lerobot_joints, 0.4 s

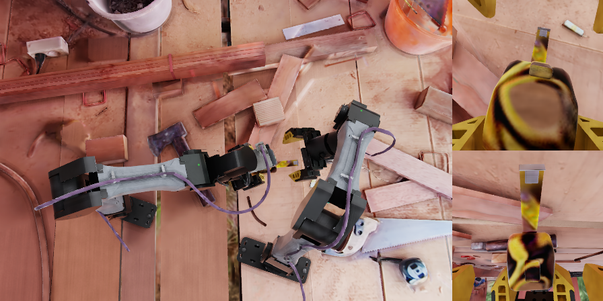R joints -7 108 83 -90 -30 48, 265 -178 120, -30 55 -78, -88 -47 1, 80. L joints -58 86 52 -15 -3 -4, 220 -99 109, 40 -52 -75, -79 -62 0, 56. Camera 32 -79 1097, 20 7 -98, 32 -95 0
{"right_j1.pos": -7.4, "right_j2.pos": 108.1, "right_j3.pos": 83.1, "right_j4.pos": -90.3, "right_j5.pos": -30.5, "right_j6.pos": 47.8, "right_grip.pos": 86, "left_j1.pos": -57.6, "left_j2.pos": 86.3, "left_j3.pos": 52.1, "left_j4.pos": -15.0, "left_j5.pos": -3.4, "left_j6.pos": -4.4, "left_grip.pos": 60}

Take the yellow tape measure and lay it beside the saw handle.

{"right_j1.pos": -5.0, "right_j2.pos": 105.7, "right_j3.pos": 78.3, "right_j4.pos": -83.7, "right_j5.pos": -32.4, "right_j6.pos": 52.0, "right_grip.pos": 86, "left_j1.pos": -57.6, "left_j2.pos": 86.3, "left_j3.pos": 52.1, "left_j4.pos": -15.0, "left_j5.pos": -3.4, "left_j6.pos": -4.4, "left_grip.pos": 16}
